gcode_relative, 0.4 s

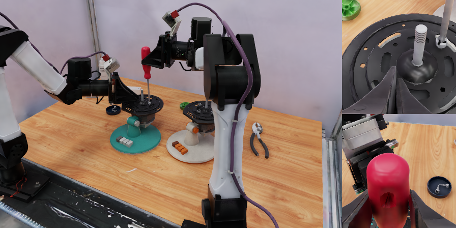R 371 32 300, -5 100 0, 100 5 -4, 28. L 370 92 149, 56 -82 -11, -83 -56 -2, 0. Camera -369 -308 585, 81 28 -52, 33 -94 1

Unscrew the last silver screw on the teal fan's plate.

T1 G91 G1 X1.4 Y-3.2 Z14.8 A0.4 B-0.4 C-3.5 S0.0
